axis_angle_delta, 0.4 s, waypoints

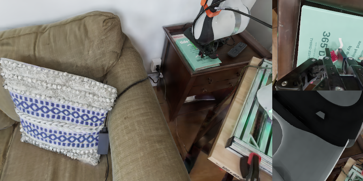R 337 -161 49, -6 -20 -98, 89 -45 3, 19. Camera 245 542 593, 35 -45 -82, -79 -61 0

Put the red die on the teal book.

position: -0.1 -0.4 -0.3; rotation: -0.52 -0.48 0.71 0.7; gripper: 0.0
